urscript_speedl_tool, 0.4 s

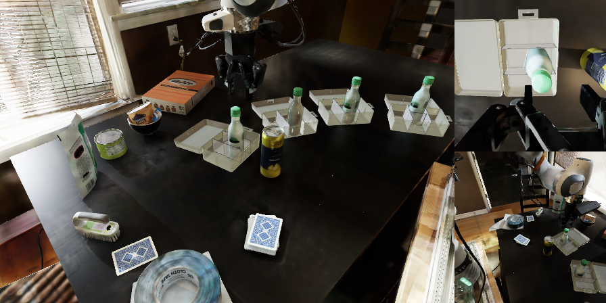R 23 338 701, -2 100 -1, 80 0 -60, 55. Camera 546, -2 60 80, 100 3 0

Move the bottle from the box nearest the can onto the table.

speedl(in_tool([-0.008, -0.006, 0.003, 0.00, 0.00, -0.03]), a=5)
rq_move(92)
